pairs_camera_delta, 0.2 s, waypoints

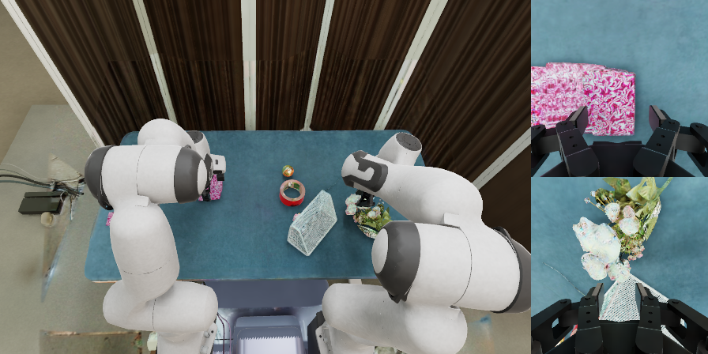R 328 71 1101, -13 50 86, -10 85 -51, 36. L -228 55 1260, 0 55 84, 12 83 -54, 67. Camera 1131, 3 -55 -83

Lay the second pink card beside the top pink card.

R: position x=+0 y=+0 z=+0 rotation rx=-0.3 ry=+0.0 rz=+0.1 grip=-1 | L: position x=+1 y=+3 z=+18 rotation rx=-0.5 ry=-0.8 rz=+0.7 grip=+1
